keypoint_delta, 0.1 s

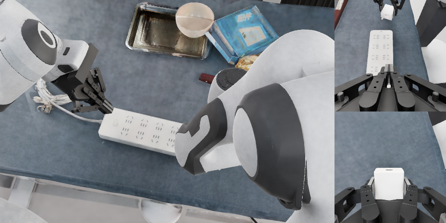R 125 977 456, 0 100 0, -59 0 -81, 47. L -147 860 526, 55 82 -16, -26 -1 -97, 1. Camera 1018, 0 86 51, 100 0 0

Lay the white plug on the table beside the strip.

R527497502476501467523501532 L500500500501500504499500496
